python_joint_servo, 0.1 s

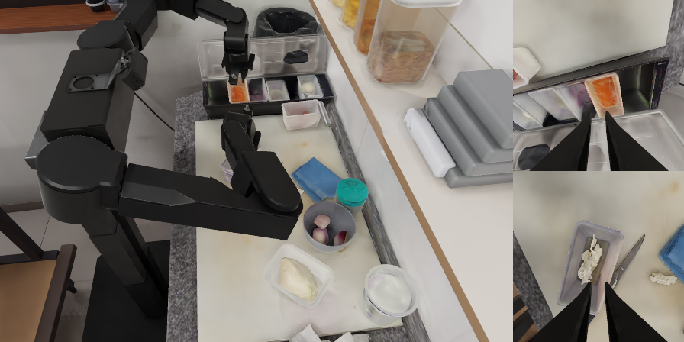R joints -72 5 100 -107 -73 -34 66, 316 118 125, 10 29 -95, 94 -33 0, 17. L joints 96 -72 -108 101 47 -73 -56, 330 415 180, 4 17 -98, -96 27 0, 19. Camera 266 -625 922, 7 64 -77, 99 -12 0
right.servo_j([-1.254, 0.094, 1.742, -1.871, -1.271, -0.586, 1.158])
right.gripper.move(0.017)
left.servo_j([1.677, -1.265, -1.883, 1.759, 0.822, -1.267, -0.979])
left.gripper.move(0.019)

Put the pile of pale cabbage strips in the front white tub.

right.servo_j([-1.283, 0.170, 1.748, -1.801, -1.274, -0.323, 1.094])
right.gripper.move(0.023)
left.gripper.move(0.020)
